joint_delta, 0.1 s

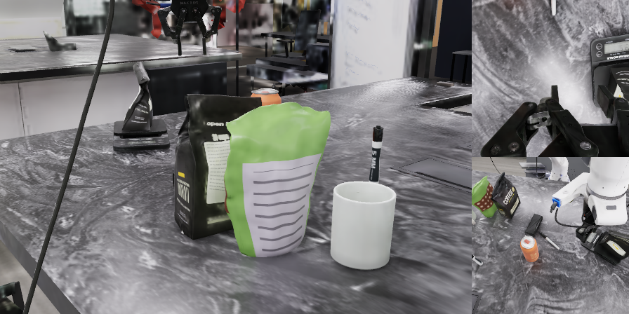R joints 9 10 -4 -87 2 102 -42, 634 63 224, 7 2 -100, -72 70 -3, 50. Camera -184 -829 354, 70 65 -30, 68 -73 0

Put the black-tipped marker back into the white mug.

R478478483472512518492501
